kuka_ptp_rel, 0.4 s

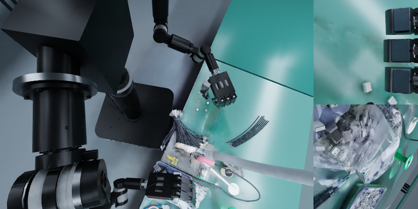R joints 82 -45 -139 -60 67 -84 -47, 389 -452 70, 45 -33 -83, -72 42 -56, 96, tips -112 -46 142, -145 -155 136, -120 -177 136, -95 -195 128. L joints -96 -93 -114 67 -78 -60 -62, 523 55 68, 0 13 -99, 92 -38 -5, 23, tips -112 70 128, -96 96 124, -73 116 124, -50 133 116. Torso joints 42. Base. Camera 254 -320 920, -6 31 -95, 98 19 0

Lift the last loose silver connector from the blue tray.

R: PTP_REL {A1 -2.82, A2 -13.09, A3 8.88, A4 -4.79, A5 11.12, A6 -3.22, A7 -12.23}
R: GRIP(74.1)
R: SET_thumb({thumb_x 0.1, thumb_y -6.0, thumb_z -2.8})
R: SET_index({index_x 14.5, index_y 16.8, index_z 1.9})
R: SET_middle({middle_x 14.4, middle_y 17.8, middle_z 2.3})
R: SET_ring({ring_x 13.4, ring_y 17.8, ring_z 2.2})
L: GRIP(21.9)
